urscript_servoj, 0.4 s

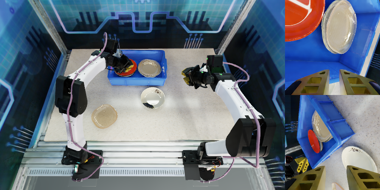R joints 1 82 64 -31 -29 61, 379 -221 194, 57 49 -66, -50 -42 -75, 27. L joints -18 119 101 -35 28 -54, 479 70 149, 35 -59 -72, 30 -66 69, 14. Camera -113 0 846, 50 0 -87, 0 -100 0
servoj([0.0144, 1.4365, 1.1196, -0.5327, -0.4980, 1.0715]) # right
rq_move(183) # right
servoj([-0.3080, 2.0756, 1.7572, -0.6161, 0.4838, -0.9380]) # left
rq_move(217) # left

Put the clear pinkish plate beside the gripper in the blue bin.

servoj([0.0144, 1.4365, 1.1196, -0.5319, -0.4980, 1.0715]) # right
rq_move(181) # right
servoj([-0.1386, 1.6395, 1.1826, -0.5913, 0.5706, -0.4734]) # left
rq_move(180) # left
